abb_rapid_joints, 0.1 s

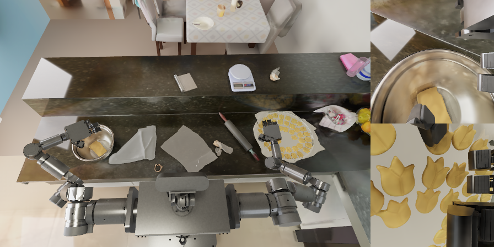R joints -98 31 -134 95 89 54 124, 524 -609 31, 24 -15 -96, -83 49 -29, 39, tips -60 -66 137, -68 -113 135, -44 -130 133, -6 -90 63. L joints -103 -51 -144 80 -94 -113 -82, 455 558 195, 13 35 -93, 87 -49 -6, 74, tips -58 71 137, -72 152 129, -52 182 130, -11 105 32. Camera -102 6 1257, 50 -3 -86, -4 -100 2
T_ROB_R: MoveAbsJ [-97.9,31.3,-134.1,94.5,88.9,53.9,123.9], vmax, fine, tool0;
T_ROB_R: g_MoveTo 39.4;
T_ROB_R: Set_thumb [-59.6,-66.2,136.7];
T_ROB_R: Set_index [-68.0,-113.1,134.6];
T_ROB_R: Set_middle [-43.7,-129.9,132.7];
T_ROB_R: Set_ring [-5.7,-89.7,63.0];
T_ROB_L: MoveAbsJ [-103.1,-50.6,-143.7,80.3,-93.5,-112.8,-81.9], vmax, fine, tool0;
T_ROB_L: g_MoveTo 74.5;
T_ROB_L: Set_thumb [-58.0,70.8,136.9];
T_ROB_L: Set_index [-72.3,152.1,129.2];
T_ROB_L: Set_middle [-52.0,181.6,129.9];
T_ROB_L: Set_ring [-11.0,104.9,32.4];

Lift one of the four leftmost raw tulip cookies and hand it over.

T_ROB_R: MoveAbsJ [-96.2,35.1,-132.9,91.6,89.9,54.5,127.1], vmax, fine, tool0;
T_ROB_R: g_MoveTo 42.6;
T_ROB_R: Set_thumb [-59.5,-66.5,136.5];
T_ROB_R: Set_index [-68.0,-113.0,134.5];
T_ROB_R: Set_middle [-43.6,-129.7,132.6];
T_ROB_R: Set_ring [-5.7,-89.7,62.9];
T_ROB_L: MoveAbsJ [-103.0,-50.5,-143.4,80.1,-93.4,-112.8,-81.6], vmax, fine, tool0;
T_ROB_L: g_MoveTo 76.0;
T_ROB_L: Set_thumb [-57.8,71.2,136.6];
T_ROB_L: Set_index [-72.2,151.9,129.1];
T_ROB_L: Set_middle [-51.8,181.1,129.9];
T_ROB_L: Set_ring [-11.0,104.9,32.3];
